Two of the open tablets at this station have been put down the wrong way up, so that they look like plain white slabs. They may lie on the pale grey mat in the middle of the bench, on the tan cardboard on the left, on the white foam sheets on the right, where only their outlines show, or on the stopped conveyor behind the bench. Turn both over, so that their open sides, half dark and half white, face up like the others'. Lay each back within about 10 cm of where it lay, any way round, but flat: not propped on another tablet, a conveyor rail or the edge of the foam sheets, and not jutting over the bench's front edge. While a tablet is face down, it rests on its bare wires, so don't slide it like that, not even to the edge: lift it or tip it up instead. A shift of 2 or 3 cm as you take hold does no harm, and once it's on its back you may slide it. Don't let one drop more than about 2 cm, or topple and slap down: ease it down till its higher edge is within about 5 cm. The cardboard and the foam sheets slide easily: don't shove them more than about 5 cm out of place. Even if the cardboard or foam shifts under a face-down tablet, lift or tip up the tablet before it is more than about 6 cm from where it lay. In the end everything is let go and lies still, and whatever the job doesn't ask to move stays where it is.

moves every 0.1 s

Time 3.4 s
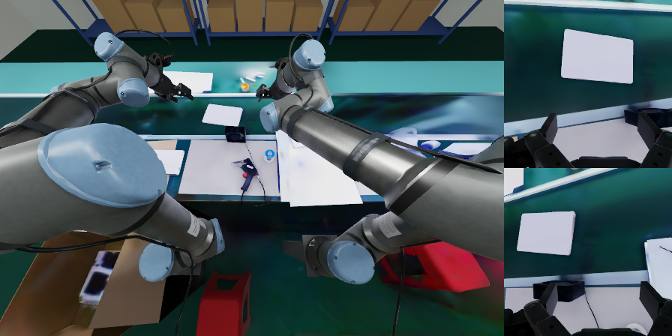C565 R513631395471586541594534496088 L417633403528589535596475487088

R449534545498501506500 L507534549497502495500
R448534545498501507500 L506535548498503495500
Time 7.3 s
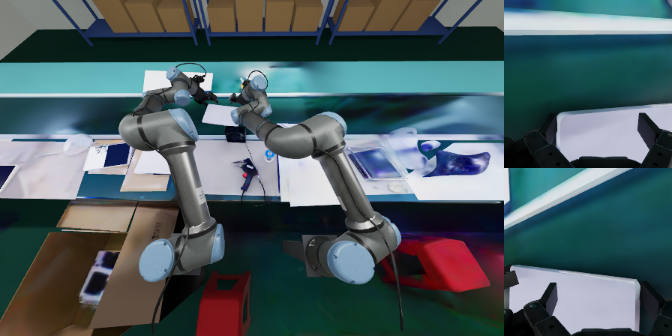C565 R469691455453581536584553491088 L428693462545586525589459481088

L502498500
L502497500
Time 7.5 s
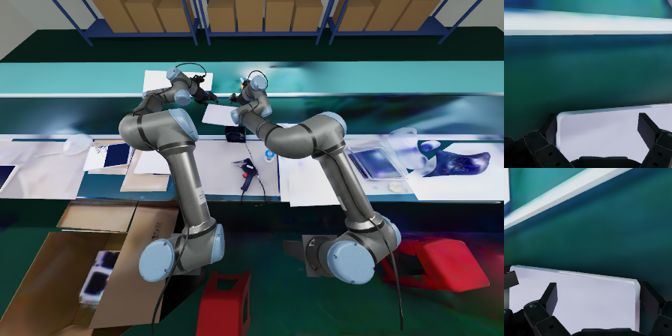C565 R468691455453581536584553491088 L428693462545586525589459482088

L502497500
L502498501
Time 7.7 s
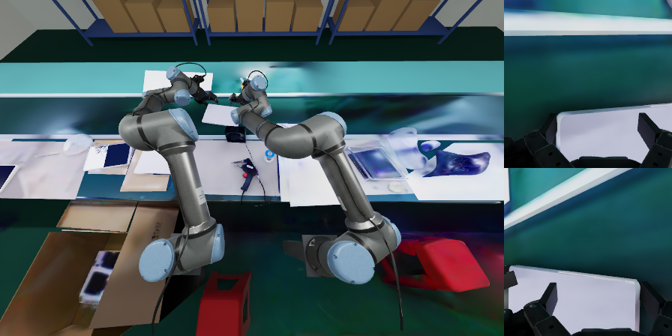C565 R469691455453581536584553491088 L428693462545586525589459481088

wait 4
R499500500 L500500500
R500500499
R500499499
R501498499
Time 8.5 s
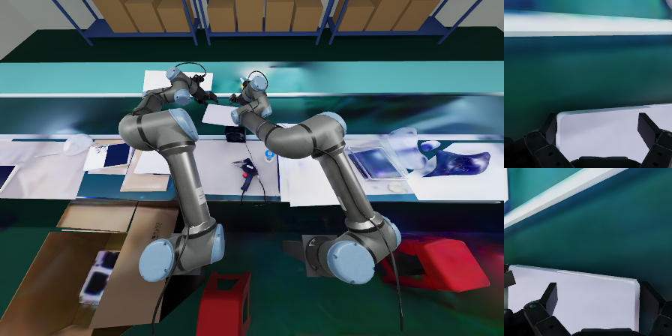C565 R469691455453581536584553491088 L428693462545586525589459481088

R500496500
R499496501 L501500500
R499496501
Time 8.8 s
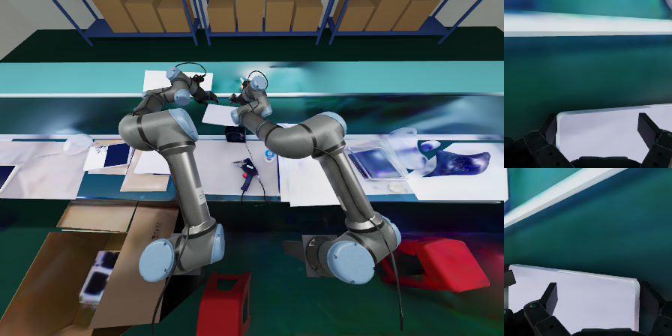C565 R469691455453581536584553491088 L428693462545586525589459481088

R498496501
R499496500 L502498500
